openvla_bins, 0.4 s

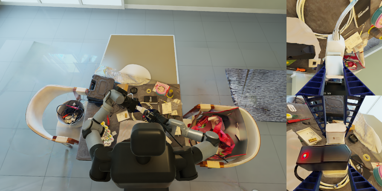R 29 145 1321, -66 -31 68, 48 -87 7, 52. L -26 111 1294, 56 36 75, 45 -89 8, 36. Camera 1401, -1 -47 -88

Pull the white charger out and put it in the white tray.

129 128 130 128 129 128 25 125 126 117 128 128 128 0
